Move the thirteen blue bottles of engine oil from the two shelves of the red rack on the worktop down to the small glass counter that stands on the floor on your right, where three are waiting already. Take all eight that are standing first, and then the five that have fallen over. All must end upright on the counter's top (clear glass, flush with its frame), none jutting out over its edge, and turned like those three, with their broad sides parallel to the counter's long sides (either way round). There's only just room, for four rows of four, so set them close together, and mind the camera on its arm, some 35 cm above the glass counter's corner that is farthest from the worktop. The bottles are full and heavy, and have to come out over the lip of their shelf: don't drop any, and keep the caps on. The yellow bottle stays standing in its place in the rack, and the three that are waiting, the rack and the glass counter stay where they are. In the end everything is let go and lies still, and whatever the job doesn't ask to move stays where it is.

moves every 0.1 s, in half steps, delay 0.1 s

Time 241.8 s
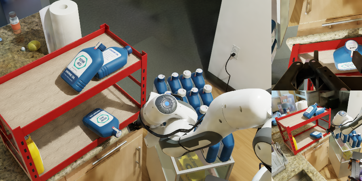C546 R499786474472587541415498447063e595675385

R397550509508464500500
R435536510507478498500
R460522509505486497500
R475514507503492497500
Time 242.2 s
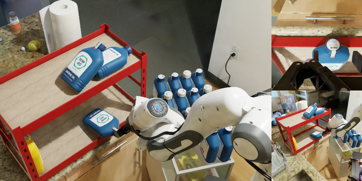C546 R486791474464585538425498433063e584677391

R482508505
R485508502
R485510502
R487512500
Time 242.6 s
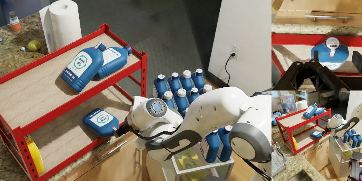C546 R485791475463585539427499432063e583678392

R491510502
R495506503
hold
hold
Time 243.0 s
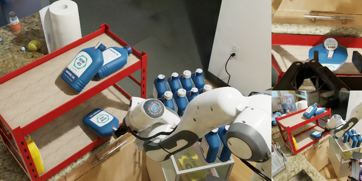C546 R483793475464585538428500431063e581678393

hold
R503498497
R503498497
R503498497
R503498497
R503498497
R503498497
R503498497
R496516505
R488532511496500499500
R482552520
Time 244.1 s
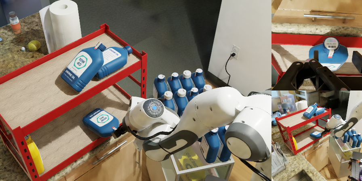C546 R483793475464585538427500431063e580678393

R471570529
R465570533
R464568535
R468554532
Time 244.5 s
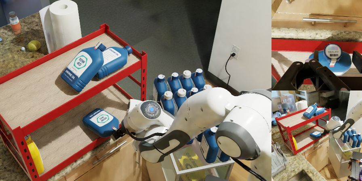C546 R481801477465586537427500431063e574681396

R473540527
R477526520
R483514514
R486508511
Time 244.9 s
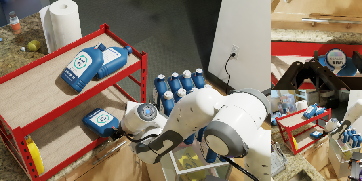C546 R479806480465586537427500431063e569684400

R489506507
R489506507
R492508506
R492508506
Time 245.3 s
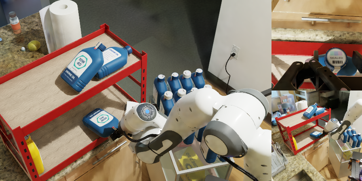C546 R478806480465586537427500431063e568684400

R494506505
R497504503
hold
hold
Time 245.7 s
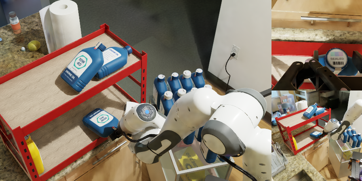C546 R478807481464586537427499431063e568685401

hold
hold
R501498498498500499460
R501498498498500499460
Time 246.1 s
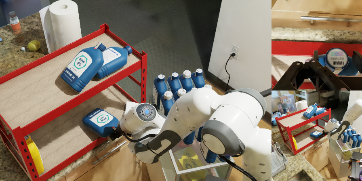C546 R477807481464586537428499431062e567685401

R502498499498500499460
R504498499501500498460
R502500499501500498460
R502500499501500498462
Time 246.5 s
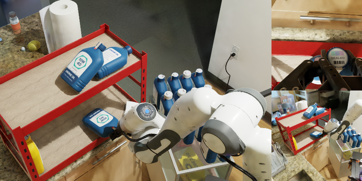C546 R477807481464586536428499431038e568685402

R502500499501500498462
R502500499501500498462
hold
hold
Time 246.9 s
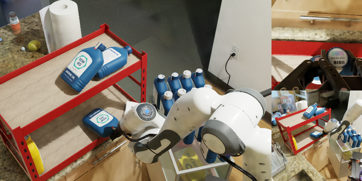C546 R477807481464586537428499431038e568685401

hold
hold
R497484503
R491468510496502499490
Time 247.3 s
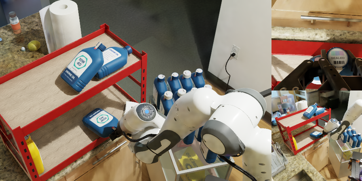C546 R477807481464586537428500430038e568685401

R485448516
R478432525
R474420530498500501490
R471412533
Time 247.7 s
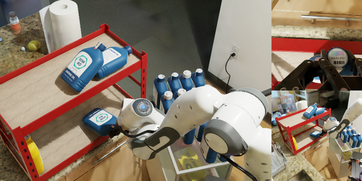C546 R476804482467588535427500431038e569684401

R469408535499498502490
R468406537
R466404536
R464402535501498504490
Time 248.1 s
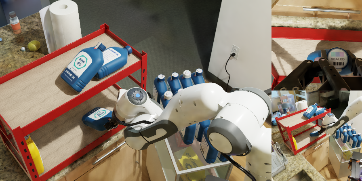C546 R474796486470589534427501432038e571683401

R465402533501496504490
R466400532500496506490
R478390531500494506490
R491382529500490506490
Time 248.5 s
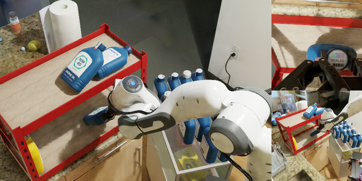C546 R471786490471590533427502431038e572683400

R511368526502486507490
R526356524502484509490
R550358515502480507490
R567362507500476506490
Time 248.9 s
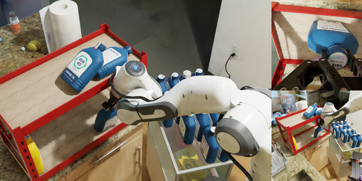C546 R474773494470590530431501428038e577681398

R595398482498470501490
R618436460495466496490
R635486446492460491490
R643522440493456489490
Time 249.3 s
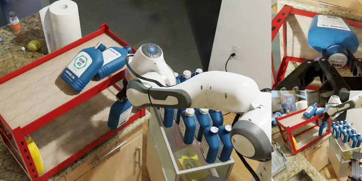C546 R488763492470593523441501419037e586677392

R640546450493450488490
R635560461494444486490
R631564474496442486490
R626566483497442489490
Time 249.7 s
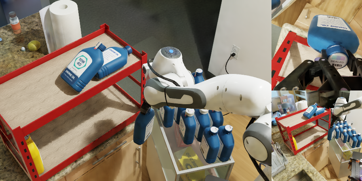C546 R511774485478597509463500407037e593675387

R624564491500444494490
R625564493501446496490
R628562498502450501490
R629560501505452504490
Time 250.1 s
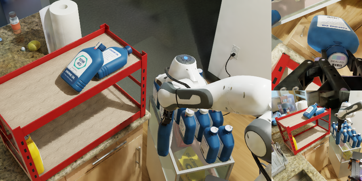C546 R532789483485599499489497401037e595675388

R623556507507458506490
R616552511510462509490
R596542514510468509490
R578534517512472510490
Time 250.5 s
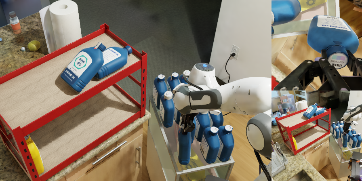C546 R553801481487599493511494401037e598675389

R553520520512480510490
R532512524512484510490
R513498527512492510490
R500490527510496509490
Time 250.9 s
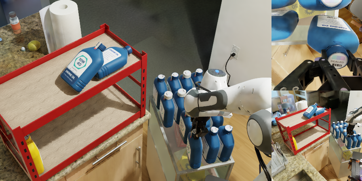C546 R564807480487599491522494403037e599675390

R492484527510498507490
R490482528510500507490
R490482528510500507490
R490482528510500507490
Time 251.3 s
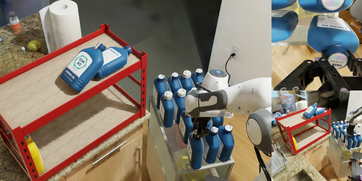C546 R564808480487599492523495403037e599676390

R491482524508502507490
R495484517507502504490
R495488509
R497490503
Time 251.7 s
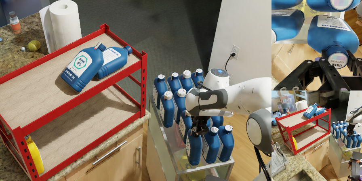C546 R564807483485599495523499403037e599676390

R497494497
R499496498
R499498496
R501500496
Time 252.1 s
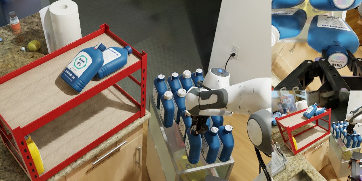C546 R563806484484599497523500403037e599675390

R502502494
R502502494
R502502494
R501502496
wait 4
R504506501499494502490
R508514502501488502490
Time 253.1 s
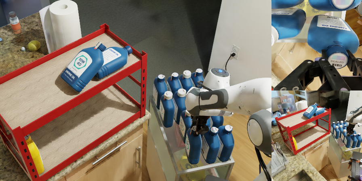C546 R563806483484599496523500403037e599675390

R515524505501480504490
R521530508501478502490
R522532511501482502490
R521532514502488501490
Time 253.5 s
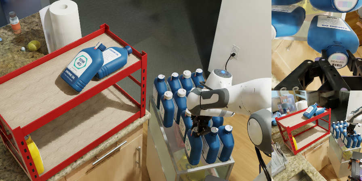C546 R564807482482598495531501405037e599675390

R518530518502492499490
R518530518
R516528517
R514528517
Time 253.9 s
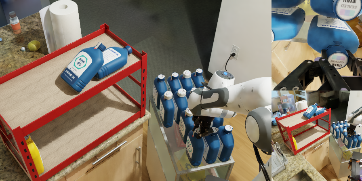C546 R566810483481598495534501406037e598676392

R510530515
R508526515
R506522514
R507518512
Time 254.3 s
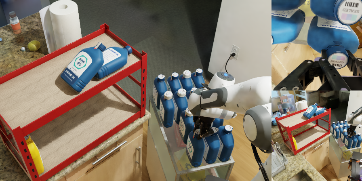C546 R567812483481598495534501406037e597676393

R506514514
R505512512
R503508509
R500504508
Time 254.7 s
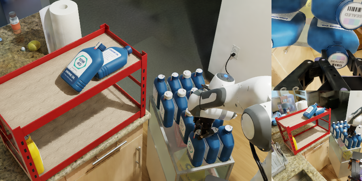C546 R568813484482598495535502406037e596676395

R499502504
R499502504
hold
hold
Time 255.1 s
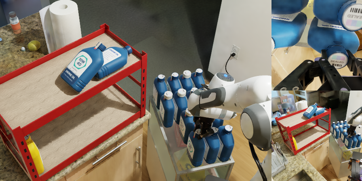C546 R568813485482598495535502406037e596677395

hold
hold
hold
R501502498498500499526
R501502498498500499526
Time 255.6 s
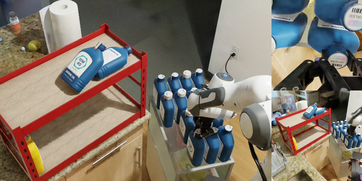C546 R568813485482598496535502406037e596677396

R501502498498500499526
R500504494498500499519
R501508488496500499510
R502508486
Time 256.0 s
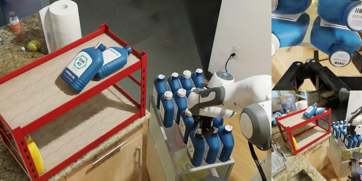C546 R568813486482598496535503406063e596677396

R501508488
R501504490
R500502492
R500500494
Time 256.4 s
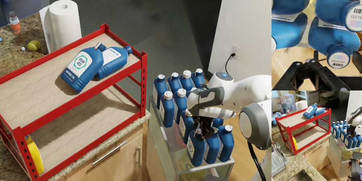C546 R568814485483598495535501406063e595677396

R501498496
hold
R501476498
R501456498
R487424502
R474400509
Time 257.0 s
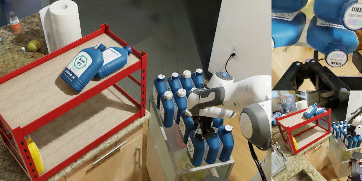C546 R568812484483598494536500407063e596676395

R445378517506498500500
R417368521509496498500
R397362524512492495500
R391360524514490494500
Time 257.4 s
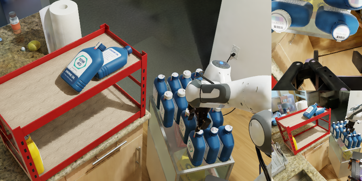C546 R559797486482598496538503407063e600675388

R395362525515490492500
R398362526515490492500
R400364529515490492500
R399364531515490492500
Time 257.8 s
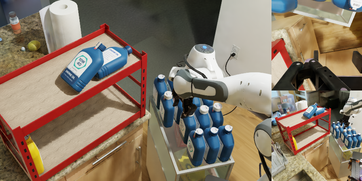C546 R542777489483599502544509411063e601675384

R399366533515490492500
R398366534515490492500
R395370538515488490500
R389376542517488491500
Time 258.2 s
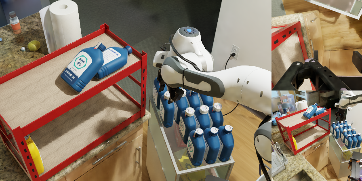C546 R527756491484598508551515415063e599675384

R384380547518488489500
R379384548520488489500
R376386551522488488500
R373388554524488488500
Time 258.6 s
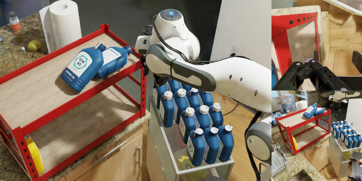C546 R511737495485598516559522422063e593675387

R368392557527488487500
R363394560531486488500
R359398560533484487500
R355400561535484487500
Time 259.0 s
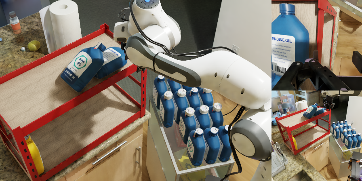C546 R494720499487595529567529432063e584678394

R357406560535484487500
R362414559537484488500
R387436552531486488500
R410454544526488491500
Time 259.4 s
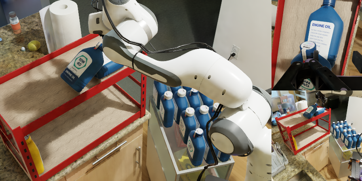C546 R476705504489589544574537444063e571683400

R443476537517492492500
R466488530510496495500
R481496522506498495500
R489498517
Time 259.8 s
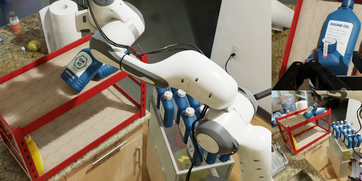C546 R468701507489586550577539450063e563688405

R490500514
R490502512
R491504510
R494506507
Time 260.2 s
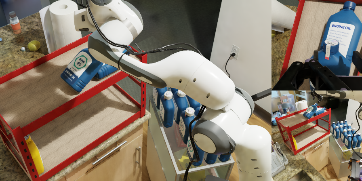C546 R467700508490585551577539450063e561690406

R496504505
hold
hold
R502498499
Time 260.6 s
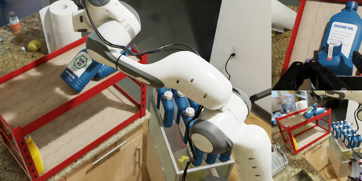C546 R466701509490585552578539451063e560691407

R503498497
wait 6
R502518507496502501500
R502536515494504500500
R498558527492504500500
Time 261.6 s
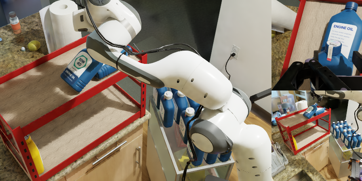C546 R467701510491585551578538450063e560691407

R494574536492504500500
R487574536493504502500
R484568533495502503500
R480550525498500506500
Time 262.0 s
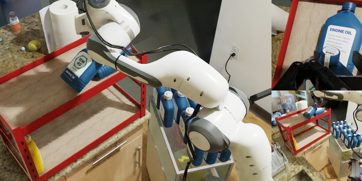C546 R468710514495587549578534447063e559692409

R480536519500500508500
R482520511500500508500
R484512506500500508500
R484506504500500508500
